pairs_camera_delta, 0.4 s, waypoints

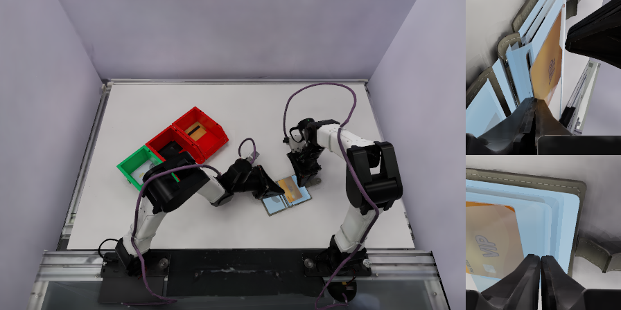R 233 95 1010, -18 56 81, 91 -22 35, 0. L 162 121 1003, 89 -1 46, 38 -55 -74, 2. Camera 948, 0 -51 -86

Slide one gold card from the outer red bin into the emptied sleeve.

R: position x=+0 y=+9 z=+6 rotation rx=-0.8 ry=-0.1 rz=-0.3 | L: position x=+0 y=+1 z=-3 rotation rx=-0.5 ry=+0.9 rz=+0.3 grip=-2
